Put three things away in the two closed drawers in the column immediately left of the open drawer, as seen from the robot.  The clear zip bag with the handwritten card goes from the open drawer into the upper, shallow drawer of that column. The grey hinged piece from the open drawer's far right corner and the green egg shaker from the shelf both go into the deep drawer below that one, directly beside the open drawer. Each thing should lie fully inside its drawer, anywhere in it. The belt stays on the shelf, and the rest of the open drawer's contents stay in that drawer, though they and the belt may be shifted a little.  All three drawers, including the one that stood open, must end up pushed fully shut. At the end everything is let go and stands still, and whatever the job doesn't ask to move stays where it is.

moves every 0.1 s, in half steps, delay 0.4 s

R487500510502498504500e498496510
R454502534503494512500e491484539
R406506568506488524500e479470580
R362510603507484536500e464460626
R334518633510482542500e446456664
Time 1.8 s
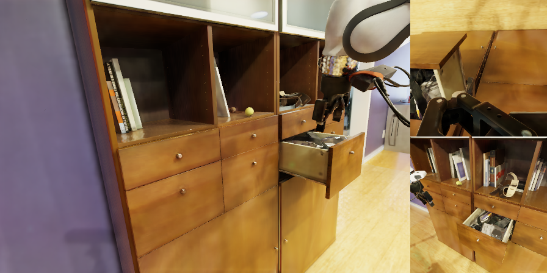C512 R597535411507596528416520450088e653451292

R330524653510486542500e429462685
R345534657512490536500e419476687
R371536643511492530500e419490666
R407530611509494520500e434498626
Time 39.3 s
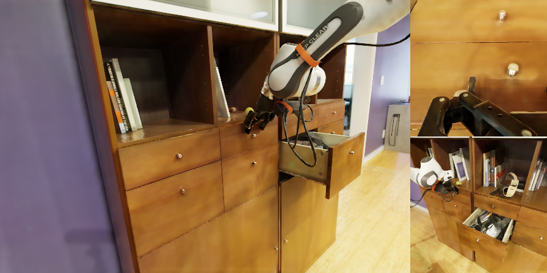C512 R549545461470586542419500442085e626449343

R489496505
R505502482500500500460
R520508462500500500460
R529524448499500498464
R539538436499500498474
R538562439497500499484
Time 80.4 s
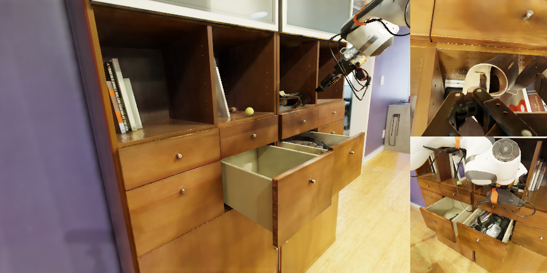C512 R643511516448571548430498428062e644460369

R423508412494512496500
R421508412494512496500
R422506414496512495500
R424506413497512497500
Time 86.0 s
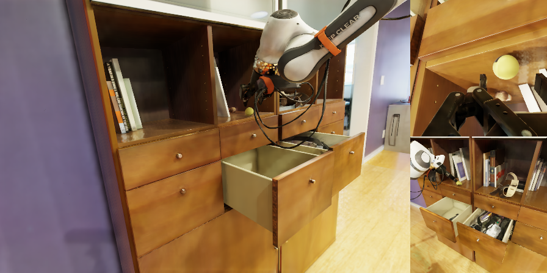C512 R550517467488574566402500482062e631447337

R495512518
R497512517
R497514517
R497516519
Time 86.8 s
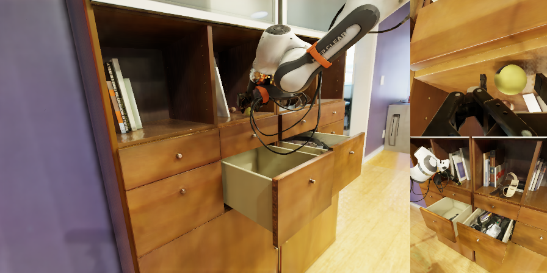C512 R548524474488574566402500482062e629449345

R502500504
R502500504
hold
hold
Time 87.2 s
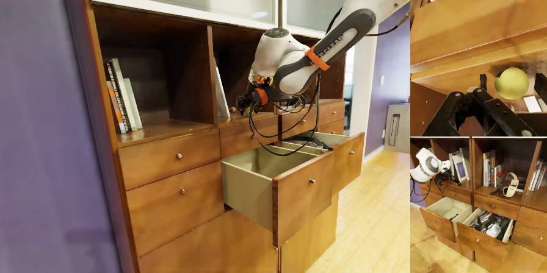C512 R547526475487574566402500482062e628450347

hold
R495502498
R495500498
hold
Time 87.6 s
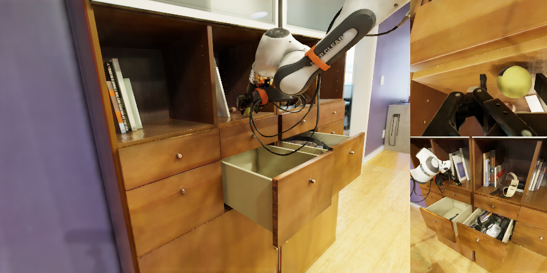C512 R548526476487574566402499482062e628450347

hold
hold
hold
hold
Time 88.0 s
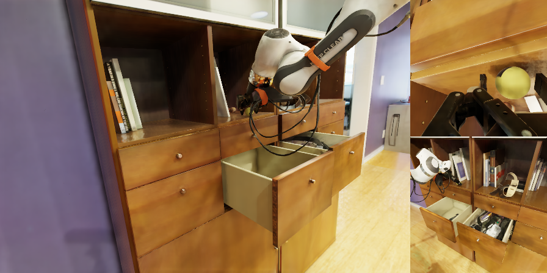C512 R548526476487574566402499482062e628450347

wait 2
R502500499499500498460
R502500499499500498460
R502500499499500498460
R502500499499500498460
R502502499499500498462
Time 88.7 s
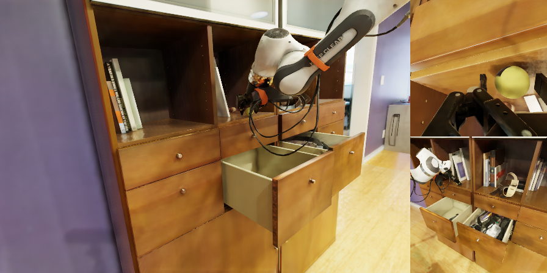C512 R547526476487574566402499482060e628450347

R502502499499500498463
R502502499499500498463
R502502499499500498463
hold
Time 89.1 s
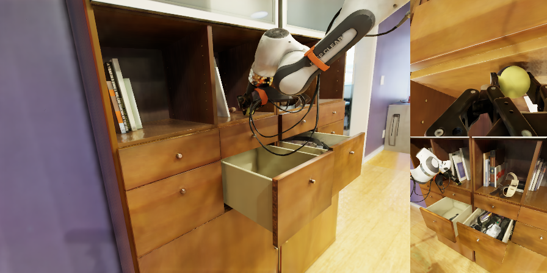C512 R547526476487574566402499482037e628450347

hold
hold
hold
R501484493
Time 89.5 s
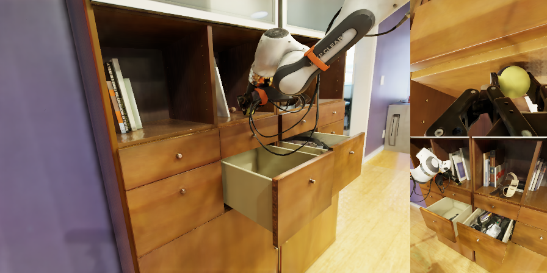C512 R548526476488574566402500482037e628450347

R504468485
R506444475
R509424467
R509432467
R509452472
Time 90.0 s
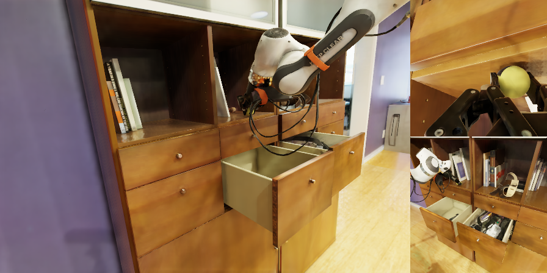C512 R548526476488574566402500482037e628450347

R508474479
R508492483
R507498486
R507498486
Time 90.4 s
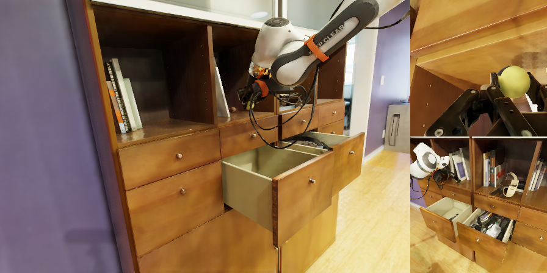C512 R548518474488574566402501482037e629449343

R507496486
R508496488
R507496490
R506496493
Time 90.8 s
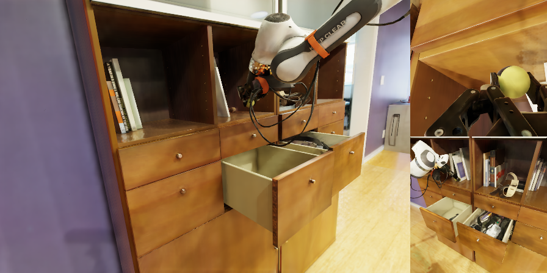C512 R548516473488574566402501482037e629448342

R504498498
hold
R500500504
R500502504
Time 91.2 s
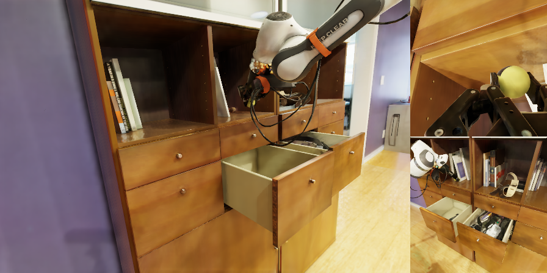C512 R549516472488575565402500482037e630448341

R500500504
R497500503
R497500503
R495500504
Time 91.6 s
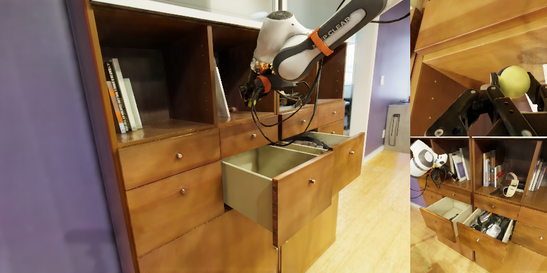C512 R549516471488575566402501482037e630448340

R495500504
R497500503
R504502474494494501490
R512504444488490497490
R513502446489492496490
R522500427487490495490
R528502411484488494490
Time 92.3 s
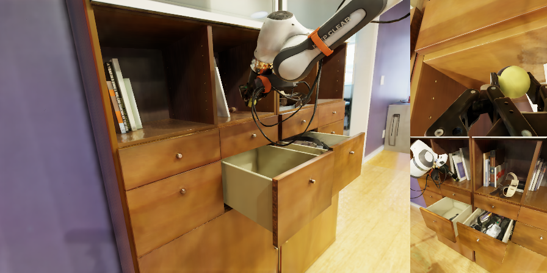C512 R549516471488575565402500482037e630448339

R534506395479486492490
R529504413485490491490
R525516410482488493490
R523530409480484494490
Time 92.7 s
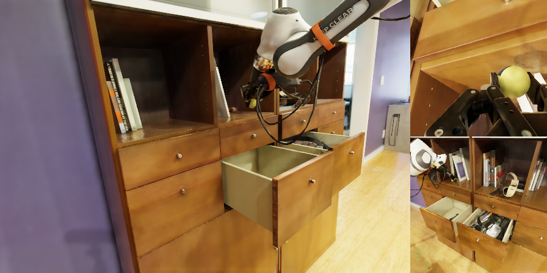C512 R549517465484579560403499476037e631447335

R522540411475482494490
R518556422475480494490
R511570432473480494490
R505578443474480496490
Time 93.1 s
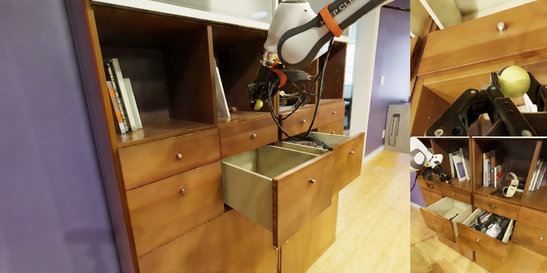C512 R552518454482584552405499469037e634446328

R497586455474480496490
R490592467477480497490
R481598478477480497490
R484576488482486499490
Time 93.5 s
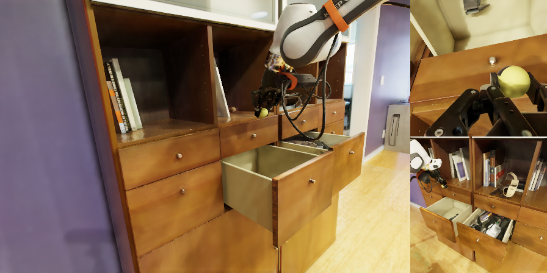C512 R553526443479589540408496460036e636445325

R481576491482486499490
R478578495483484501490
R473586494481482502490
R478568499487488501490
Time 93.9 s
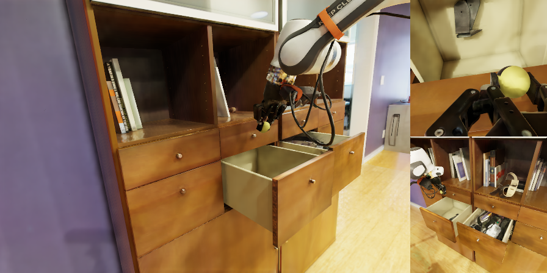C512 R553539438477593527413493452036e635446328

R476572504489490500490
R475576507490490502490
R472586506490490502490
R475568509492492501490
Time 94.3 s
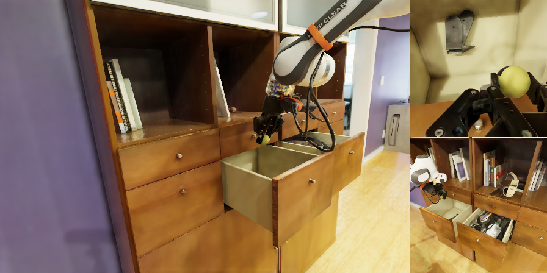C512 R552551436475595517417488446036e632447335

R476574511494494501490
R475578513
R474588516
R477570512
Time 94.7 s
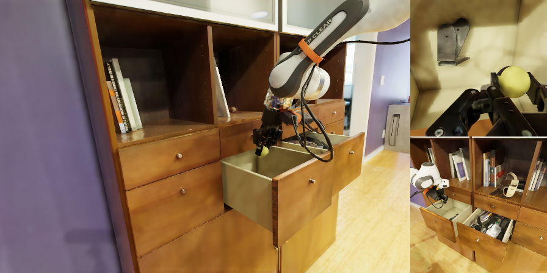C512 R550562435473596511420484443036e628448341

R477576512
R477580512
R475590513
R477572512
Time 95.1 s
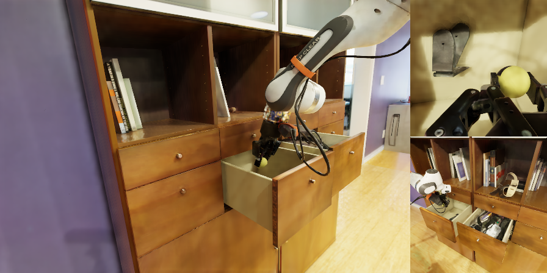C512 R549573436473596509421483442036e625451348

R478576510
R478572510
R477570508
R479566507
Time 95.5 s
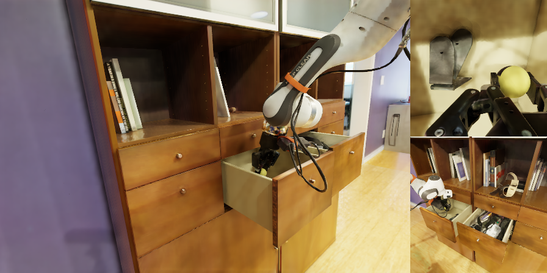C512 R549584436473596509421483442036e621455354

R479554507
R480544509
R480536509
R482530508
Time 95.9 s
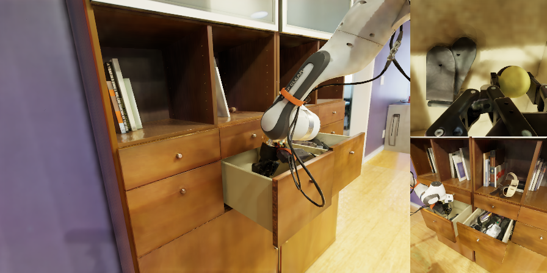C512 R548595437473596509421483442036e618459360

R484528507
R484528507
R484526507
R485528507
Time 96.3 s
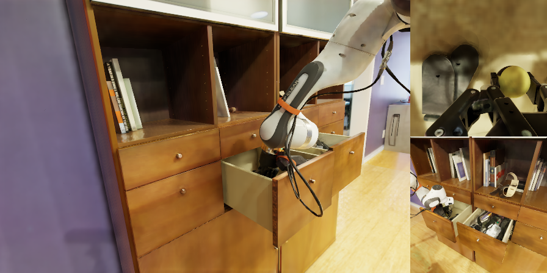C512 R548601437473596509421483442036e616462364

R485522507
R485516507
R486512508
R486508508
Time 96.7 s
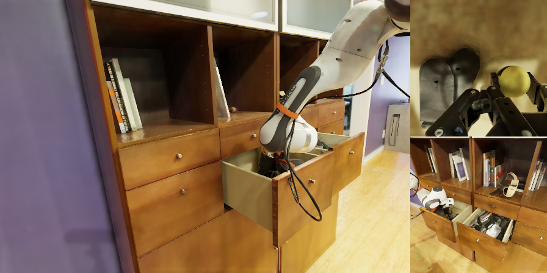C512 R548604437473596509421483442036e615463365

R488506508
R493506503
R496504500
hold
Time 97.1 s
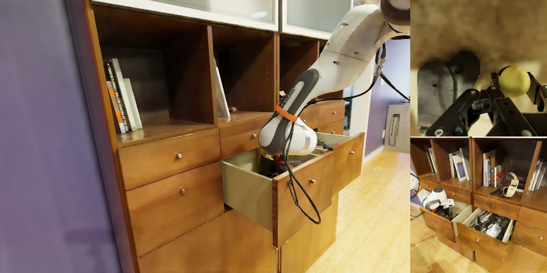C512 R547606437473596509421483442036e614464367

hold
hold
hold
hold
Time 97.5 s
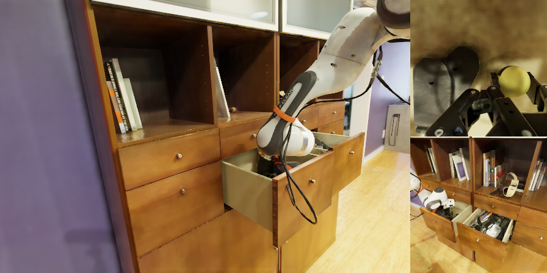C512 R546606438473596509421483441036e613465368

R501498497
hold
R501498497
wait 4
R504498498
R504496498499500498518
R504496498499500498518
R502464499500500500518
R503432501500500500510
R511390495
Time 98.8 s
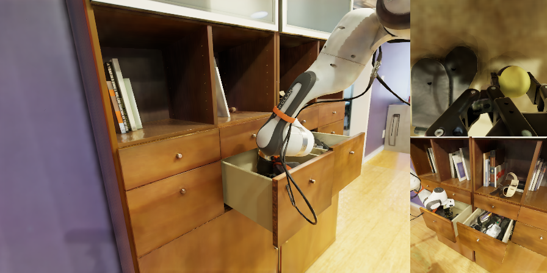C512 R545607438473596509421483441036e613465368

R518358487500500496500
R540348467499502494500
R560350447500504489500
R581362427501504487500
